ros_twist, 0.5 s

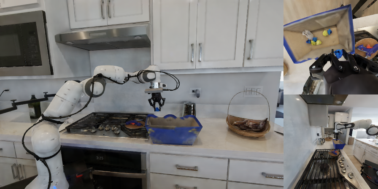R 730 -3 217, 1 -10 -99, -57 82 -9, 37. Camera 51 -812 519, 54 82 -17, 83 -55 -3

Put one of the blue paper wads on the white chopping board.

twist: {linear: {x: -0.147, y: 0.244, z: -0.027}, angular: {x: 0.17, y: -0.13, z: -0.04}}
gripper: {position: 0.000}
